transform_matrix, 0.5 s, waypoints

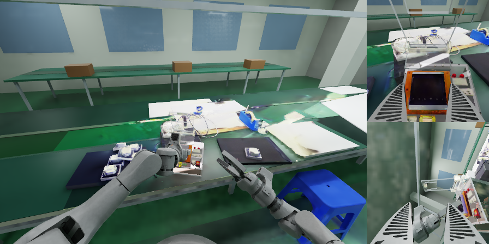R 385 -151 212, 62 70 36, 46 5 -89, 83. L 521 46 138, 82 -12 -56, -14 -99 -1, 104. Base. Camera -117 26 685, 87 0 -50, 0 -100 1
right matrix: 0.640 0.458 0.617 0.385 -0.710 0.047 0.702 -0.151 0.292 -0.888 0.355 0.212; gripper: 0.083
left matrix: 0.558 -0.144 0.817 0.521 -0.086 -0.990 -0.115 0.046 0.825 -0.006 -0.565 0.138; gripper: 0.104
base: 0.000 0.000 0.000

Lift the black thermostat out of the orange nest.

right matrix: 0.640 0.457 0.617 0.385 -0.710 0.046 0.703 -0.151 0.293 -0.888 0.354 0.212; gripper: 0.085
left matrix: 0.566 -0.143 0.812 0.527 -0.086 -0.990 -0.115 0.045 0.820 -0.005 -0.572 0.127; gripper: 0.106
